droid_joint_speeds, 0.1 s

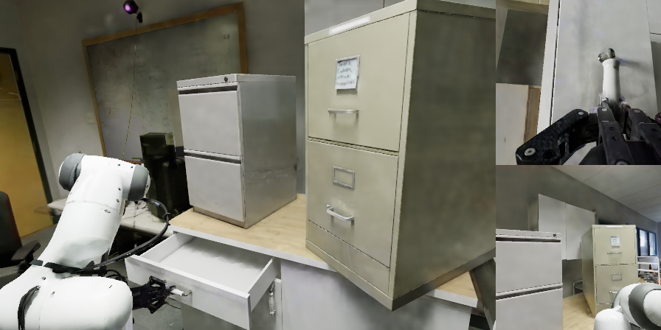R joints 29 44 28 -139 -98 78 80, 395 183 -88, 85 -52 -13, -17 -2 -99, 13. Camera -168 -551 589, 81 54 -24, 54 -84 -5

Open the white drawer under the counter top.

[0.02, -0.01, -0.02, 0.00, 0.00, 0.01, 0.00, 1.00]
